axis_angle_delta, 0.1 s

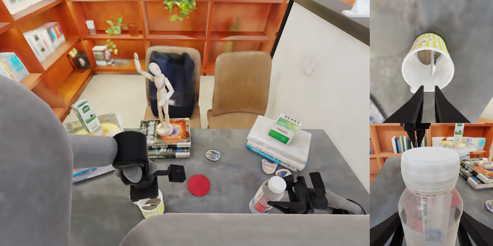R 288 -192 150, 16 98 -9, 99 -16 1, 55. L 288 166 144, 1 0 -100, -98 -18 -1, 12. Base. Camera 65 60 675, 69 0 -72, 1 -100 1

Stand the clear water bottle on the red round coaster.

right position: 0.7 2.7 0.6; rotation: 0.12 0.96 0.26 1.0; gripper: 4.9
left position: 0.0 0.0 0.0; gripper: 1.2
base: 0.0 0.0 0.0
